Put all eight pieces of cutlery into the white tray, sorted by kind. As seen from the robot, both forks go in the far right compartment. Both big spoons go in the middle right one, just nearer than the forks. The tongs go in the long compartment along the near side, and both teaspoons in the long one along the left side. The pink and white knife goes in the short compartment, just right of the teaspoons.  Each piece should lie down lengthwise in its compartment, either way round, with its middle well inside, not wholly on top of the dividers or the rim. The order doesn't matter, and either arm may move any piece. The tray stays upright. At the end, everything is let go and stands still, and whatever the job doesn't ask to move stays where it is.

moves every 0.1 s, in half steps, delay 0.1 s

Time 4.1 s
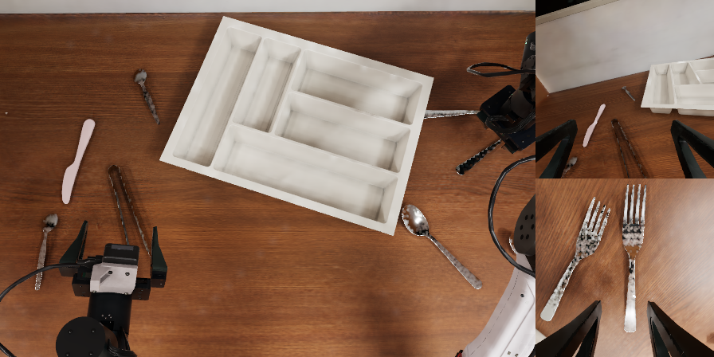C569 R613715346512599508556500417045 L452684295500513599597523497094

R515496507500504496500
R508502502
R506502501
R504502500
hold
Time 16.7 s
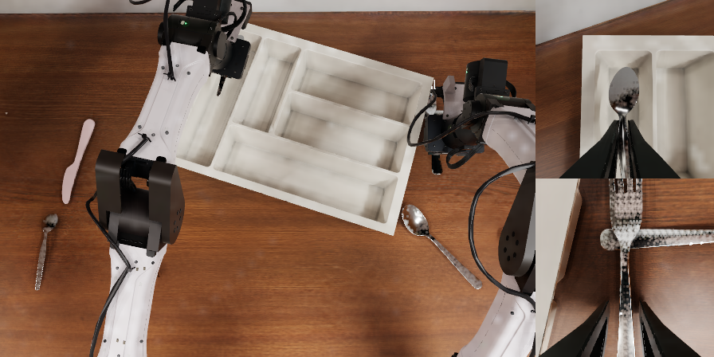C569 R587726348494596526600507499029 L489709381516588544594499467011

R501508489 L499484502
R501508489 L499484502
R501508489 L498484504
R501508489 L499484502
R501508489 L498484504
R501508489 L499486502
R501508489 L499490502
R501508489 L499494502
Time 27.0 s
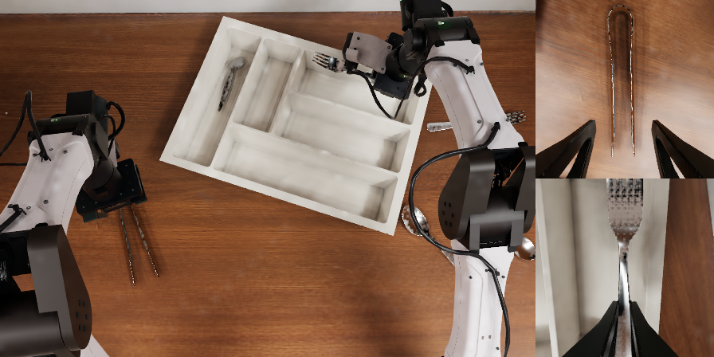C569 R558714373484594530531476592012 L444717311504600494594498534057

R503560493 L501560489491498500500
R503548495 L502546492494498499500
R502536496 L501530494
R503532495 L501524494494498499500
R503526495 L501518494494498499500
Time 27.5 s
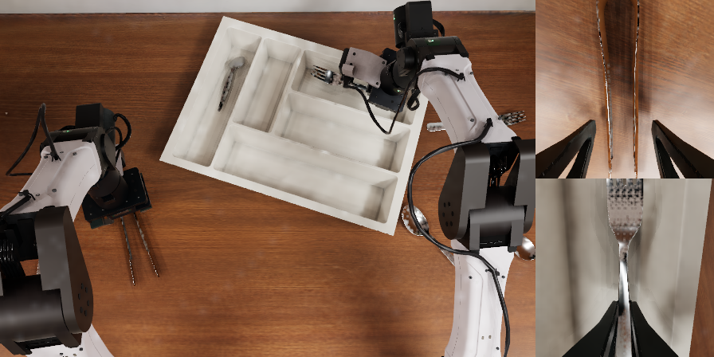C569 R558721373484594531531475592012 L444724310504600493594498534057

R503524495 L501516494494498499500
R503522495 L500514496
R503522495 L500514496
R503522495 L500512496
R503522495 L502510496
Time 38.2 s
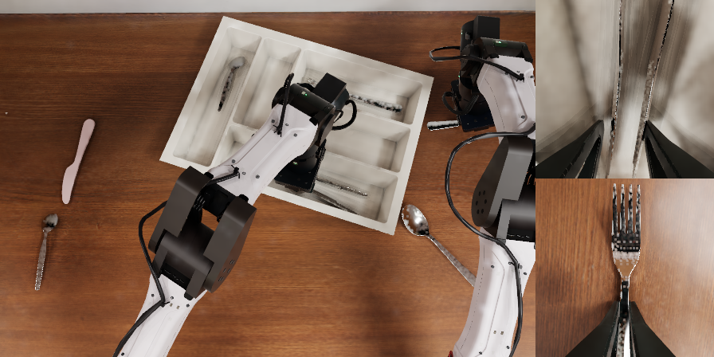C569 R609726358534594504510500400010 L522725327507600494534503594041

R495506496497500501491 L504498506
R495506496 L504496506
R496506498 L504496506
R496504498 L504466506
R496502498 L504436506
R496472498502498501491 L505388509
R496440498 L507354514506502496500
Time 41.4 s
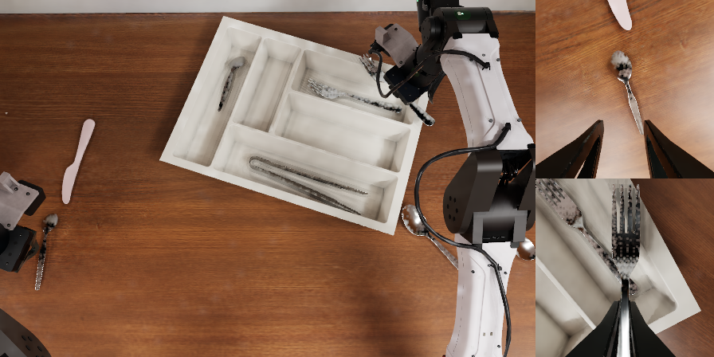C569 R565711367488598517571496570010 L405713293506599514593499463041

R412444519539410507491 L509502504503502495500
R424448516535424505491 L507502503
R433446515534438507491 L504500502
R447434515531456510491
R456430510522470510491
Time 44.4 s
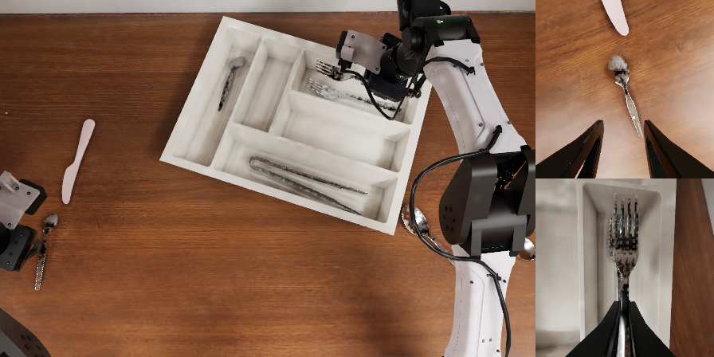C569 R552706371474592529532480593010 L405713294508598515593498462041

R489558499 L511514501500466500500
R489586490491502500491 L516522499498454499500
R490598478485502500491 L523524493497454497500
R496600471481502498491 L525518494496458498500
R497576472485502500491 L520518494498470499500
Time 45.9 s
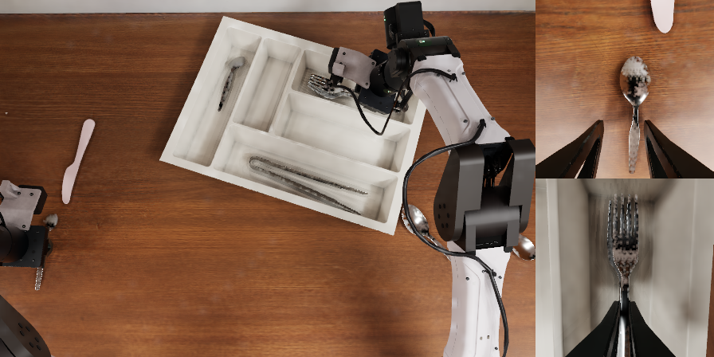C569 R550721371475593528532481593010 L405725295502598518600500493041

L518516491
R499496502 L513512491
R499494502 L507506494
R499494502 L506504496
R500494504 L506504496
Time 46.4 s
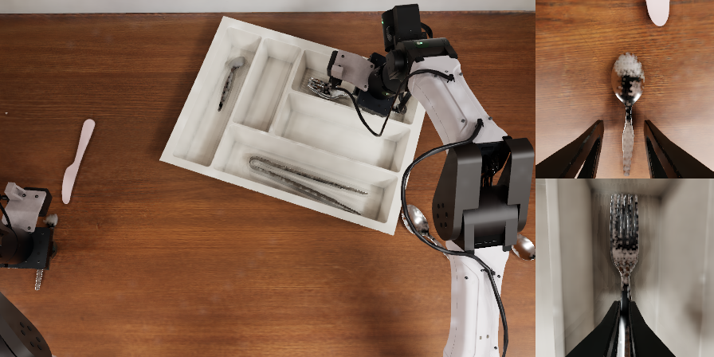C569 R550722370475593526532483593010 L407726295502599516600499493041

R500494504 L506504496
R500494504 L504504495
R499494506 L504504495
R499494506 L504504495
R499494506 L506504496
R499496502 L506504496
L504504495
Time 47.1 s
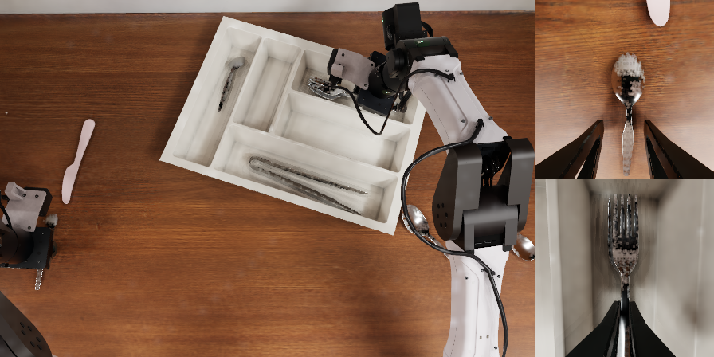C569 R550721371475593527532482593010 L407726295502599516600499493041

L506504496
R500500500500498500515 L506504496501502498460
R500500500500498500515 L504504495501502498460
R500500500502498501511 L507504494500502496484
L510504493500502496491
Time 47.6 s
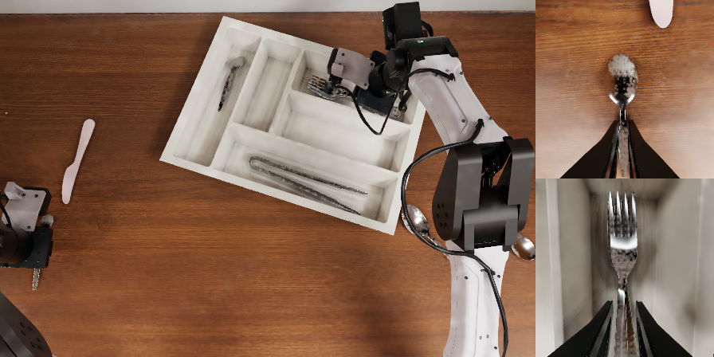C569 R550721371475593527532482593023 L407726295501599517600500493010

L509504495500502496491
L509504495500502496491
L509504495
R500500496 L509504495
R501470494 L509502495
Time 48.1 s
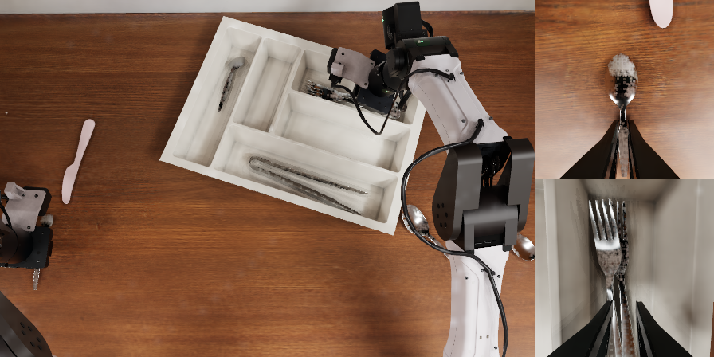C569 R550720371475593528532481593023 L407726295501599517600500493010

R501440494 L509500495
R508388493500502500500 L509470495
R513336506509502500500 L506438496
R549352474510506498500 L518394519
R585386440509510495500 L514354560513506510491
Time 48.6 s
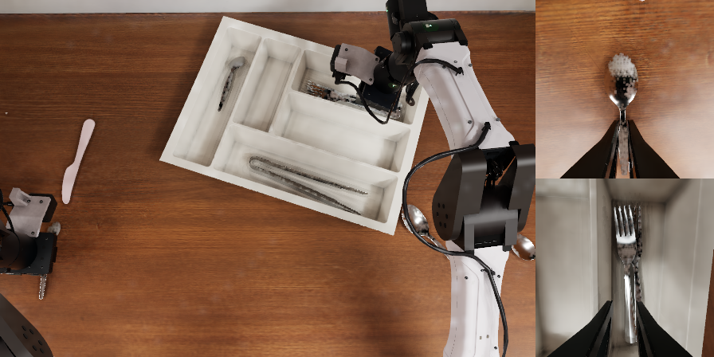C569 R551708366476595520531488594023 L412723290509599508599492493010

R621430402499512493506 L543360606519508516491
R636460391495514491506 L573388624518508513491
R634482388492512488505 L599432623512506508491
R629486383493510486500 L605454621510502507491
R626484384494510484500 L607474620506500505491
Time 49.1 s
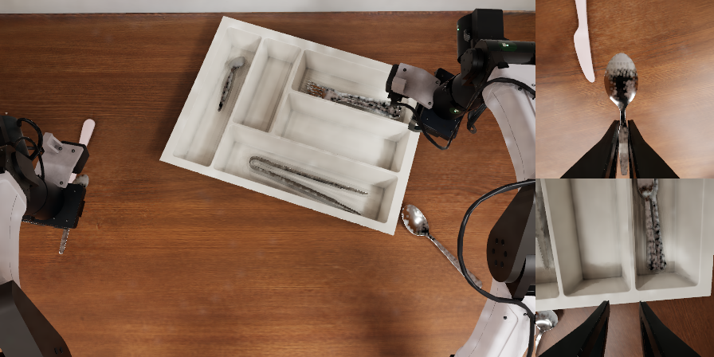C569 R576703342480597514540495591030 L431705311507599514598496479010

R629482383494510484500 L610480619505498504491
R631484384493510481505 L608480623506498505491
R631488380491508481505 L609478626506500505491
R628490376489506482505 L611478626508500506491
R628492372489506482500 L613480627509502504491
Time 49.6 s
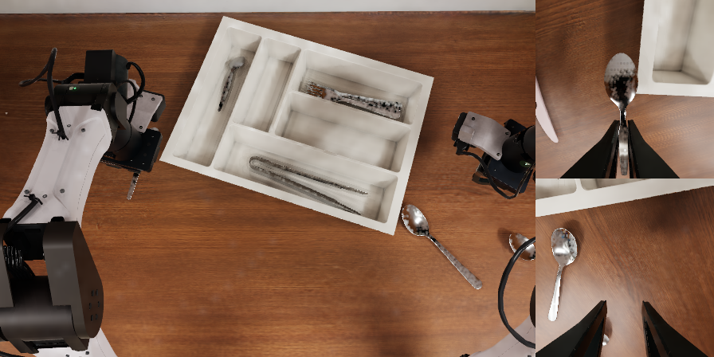C569 R602703319488599509550498587036 L458706334507599511595496470010

R628498372489506482500 L606484618509502504491
R624504370487504481500 L597488609509502504491
R610520381487502481500 L570500587509500504491
R597536395488500483500 L550508572512498503491
R565546426491498487505 L521502545510496502491
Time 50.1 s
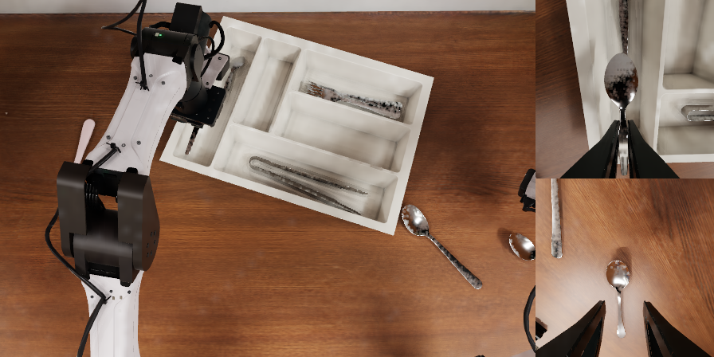C569 R626708295496600503557500582037 L478709352508599511594496465010

R541552449492496490505 L504490529507496503491
R517536468492496494500 L497478521507496503491
R507522475490498498500 L496476522510496502491
R507510481492500498500 L497480521510496502491
R508508484493500497500 L497482521509498504491
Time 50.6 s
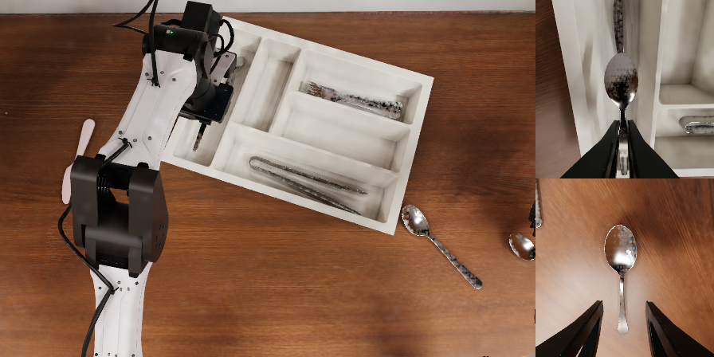C569 R630713291499600503555498583042 L479710352507599511594497466010

R508508484493502497500 L498482519508498502491
R506508483492502498500 L499488513506498501491
R504506486494502499500
R502504490
R501502494
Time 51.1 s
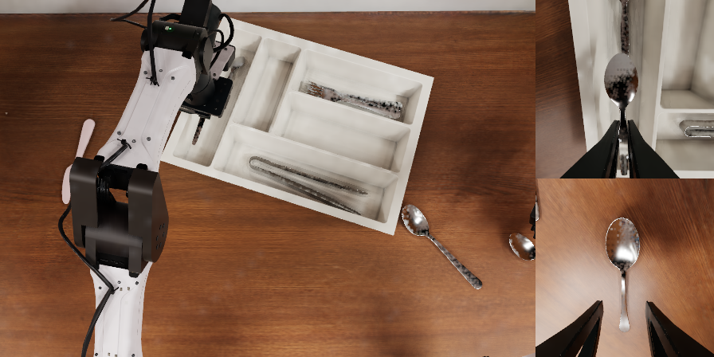C569 R631714289500600500556500583042 L479708355506599514594499467010

hold
hold
hold
hold
R503524499500498500500 L502514496
R506548496500496500500 L504528495
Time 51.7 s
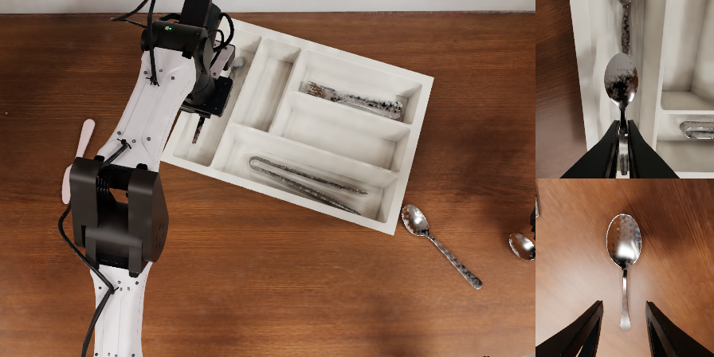C569 R631715289500600500556500583042 L479708356506599516595499467010

R506562492 L502552490495500502491
R504560491499494502500 L503564488493502501491
R502544496 L503564488493502501491
R500532500 L500564485493502501491
R501518503 L500550485493500501491
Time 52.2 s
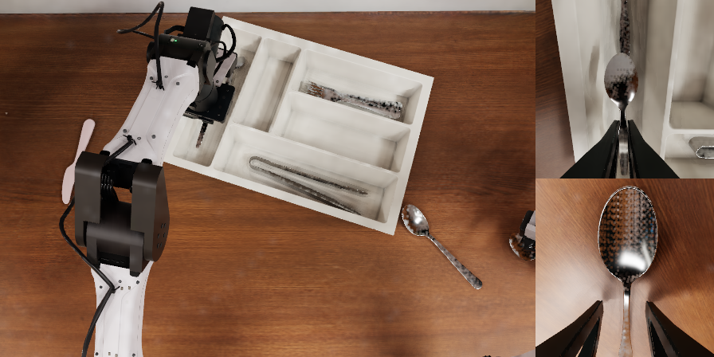C569 R632726288500600499554501584042 L480717356507598516595499467010

R501510503 L500536487493500501491
R501506503 L499524488495500502491
R501506503 L501520489
R501506503 L499518488495502502491
R501506503 L501516489
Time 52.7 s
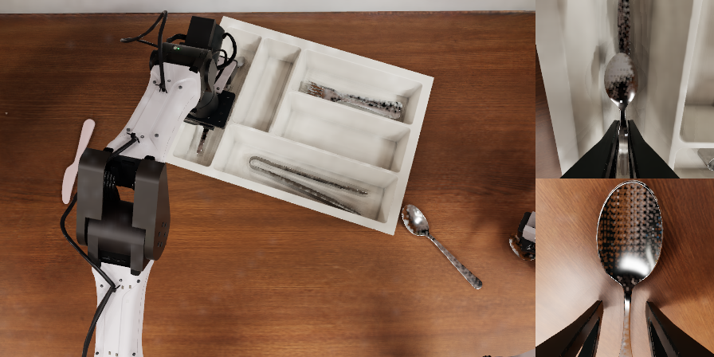C569 R632727288500600499554501584042 L480720356506599516595499468010

R501506503 L500516491
R501506503 L501516489
R501506503 L500512491
R501506503 L499510493
R501506503 L499506497
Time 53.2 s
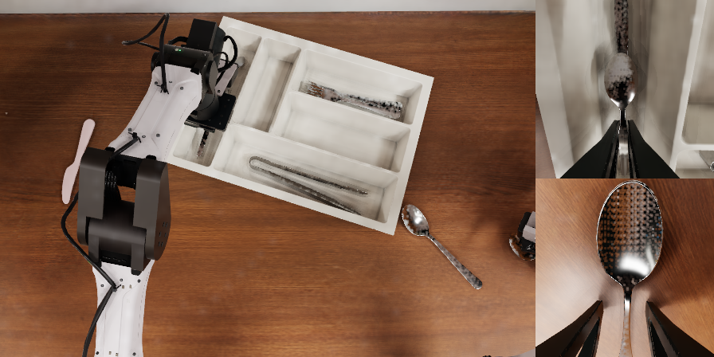C569 R632727288500600499554501584042 L480722355506599514594499467010

R501506503
R501506503
R501506503
R501506503
R501506503500500500460 L500498500500500500514
R501506503500500500460 L500498500500500500513
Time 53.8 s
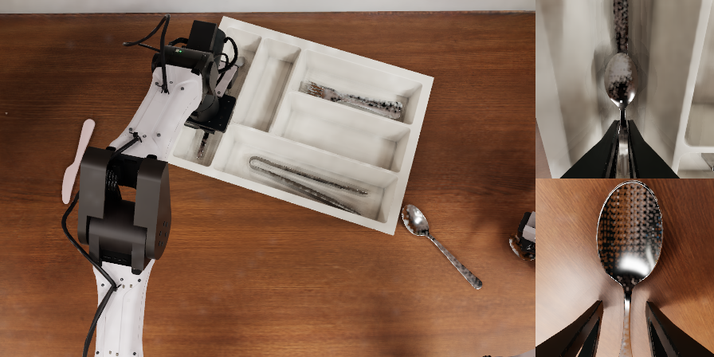C569 R632727287500600499553501585018 L480722354506599514595499467012

R501506503502500501483 L500496500500500500510
R501506503502500501495 L500496500
R500506504502500501495 L500466500
R500504504502500501495 L500436500
R500476504 L496386509505500498500
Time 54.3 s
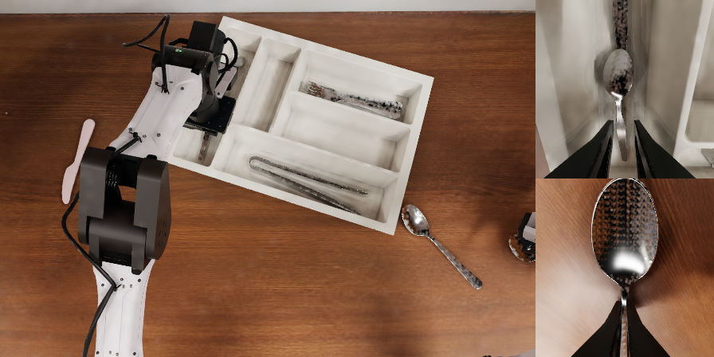C569 R632727287500600499553501585006 L479721351505600508594498467022

R501448503 L492346523513500495500
R488404516 L449348516522496495500
R490362541510498492495 L404366508532492493500
R466358583519496482495 L356408488534490494507
R432380608522494481495 L329434478535488492507
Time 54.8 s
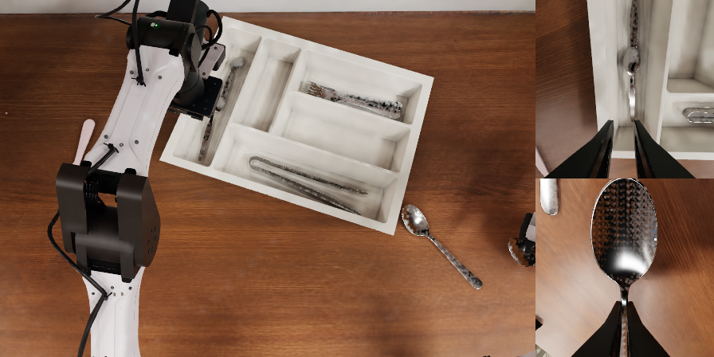C569 R627714287496600494551507586006 L468701352505598518595500470025

R396420610518496489495 L331462466531492490507
R384444607517500492495 L344478461529496489500
R380454607517502492495 L355492461527500488506
R377456608519504493495 L358496465529500489500
R376462610518506495495 L383514472529502489500
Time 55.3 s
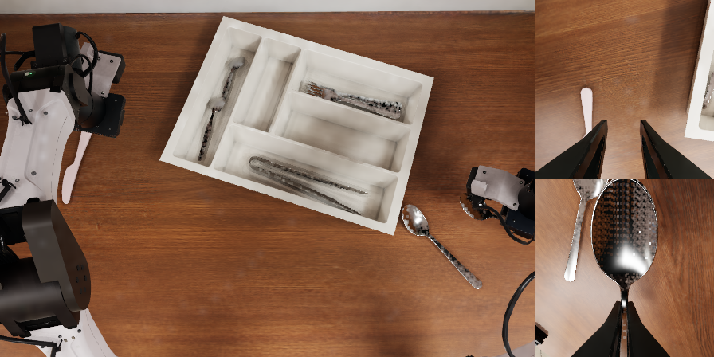C569 R601707307501600499540500592006 L431704346506593536598501481036

R376472610515506496495 L407530477527504490500
R373478607512506497495 L453536483519508491500
R372478606512506497495 L480536491514508493500
R371474608512504497495 L499518497510508493500
R372474606512504497495 L503506499505506494500
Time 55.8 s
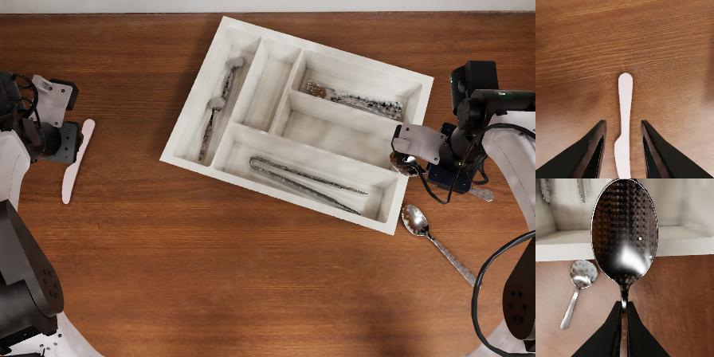C569 R574707327502600503535496594006 L418713343508589545598501481036

R370476605514502498495 L498498499503502495500
R369478602514502498495 L496496500504500495500
R379482594514502498495 L496496500504500495500
R389486587513502500495 L496496500
R416496567512504499495 L496496498
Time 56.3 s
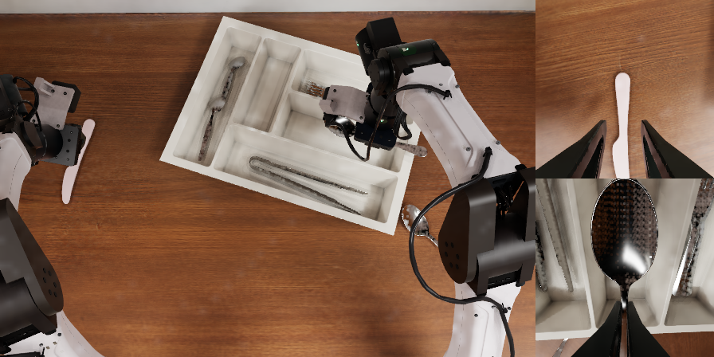C569 R548708345504600507530492595006 L418713343510588546598500480036

R434502553511504501495
R461494532509504500495
R476484522508504502495
R484474515508504502495
R485472513508502502495
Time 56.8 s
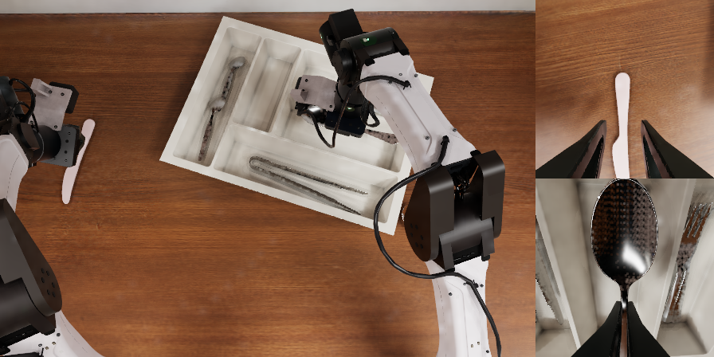C569 R542712350505600508531491595006 L418713343511588547598498480036

R486474511508502502495
R486476511508502502495
R487478509508502502495
R490484507
R494488504
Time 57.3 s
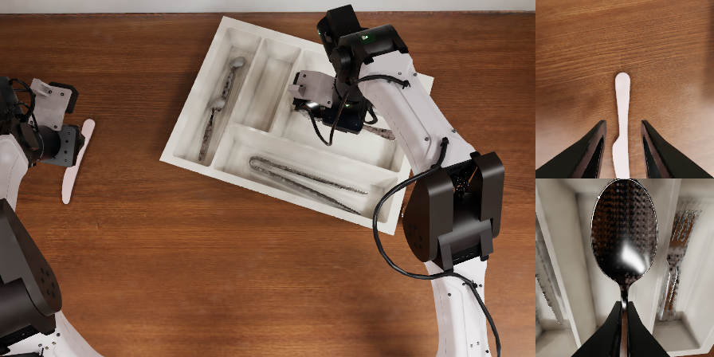C569 R540710351505599510531489594006 L418713343511588547598498480036

R498490504
R499492502
R500494500
R500494500
R501494498
R501494498
R501494498
R501494498
R501494498
R501494498
R501494498
R501494498
R501496498
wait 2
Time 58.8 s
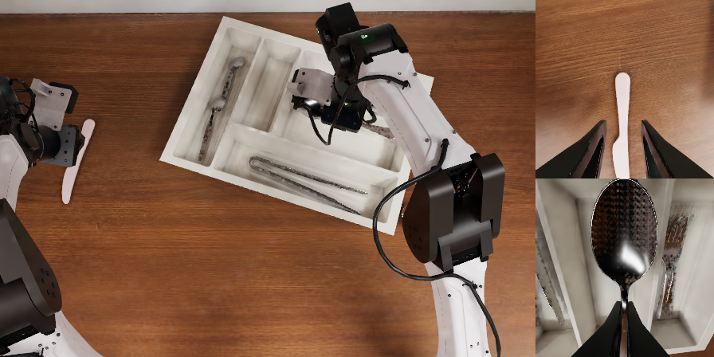C569 R540708352505599512532487594006 L418713343511588547598498480036

R501504498
R501506498
R501506498
R503530497496500500495 L500520500500498500500
R505554494 L498544499500496500500
R506572496 L500562496498494499500
R505578494496500500495 L502574492495494497500
